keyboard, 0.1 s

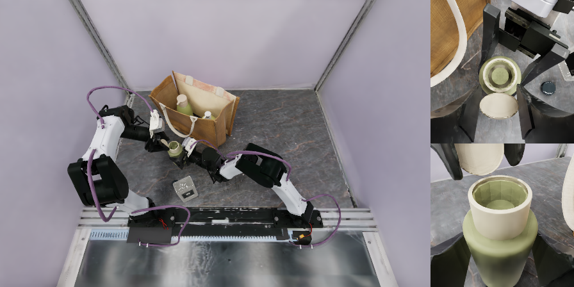R -198 773 395, -91 -6 41, 41 -1 91, 69. L -220 686 392, 83 55 10, 12 0 -99, 45. Camera 864, -2 87 49, 100 2 0

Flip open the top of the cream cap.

R> x41 L> x3
